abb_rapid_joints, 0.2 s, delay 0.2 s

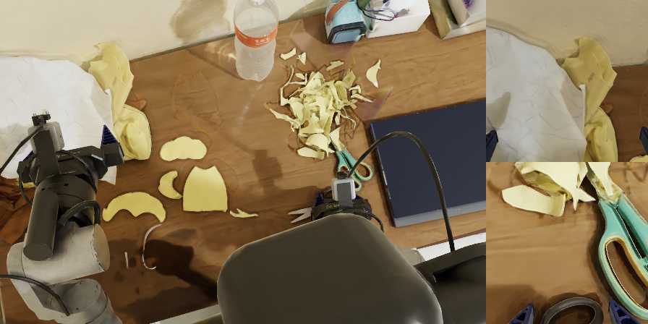R joints 12 -40 56 -115 40 61 -2, 212 -215 20, 67 -12 -73, -18 -98 0, 54. L joints -8 8 8 -137 15 83 93, 439 226 278, 80 -11 -59, -14 -99 0, 103. Camera 141 19 1183, 17 -6 -98, -33 -94 0
T_ROB_R: MoveAbsJ [11.6,-40.1,55.9,-115.0,40.2,61.0,-1.9], vmax, fine, tool0;
T_ROB_R: g_MoveTo 54.3;
T_ROB_L: MoveAbsJ [-7.6,8.4,8.3,-136.6,14.9,83.3,93.2], vmax, fine, tool0;
T_ROB_L: g_MoveTo 103.4;

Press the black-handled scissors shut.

T_ROB_R: MoveAbsJ [9.8,-49.5,56.7,-124.6,30.8,60.2,-11.3], vmax, fine, tool0;
T_ROB_R: g_MoveTo 61.6;
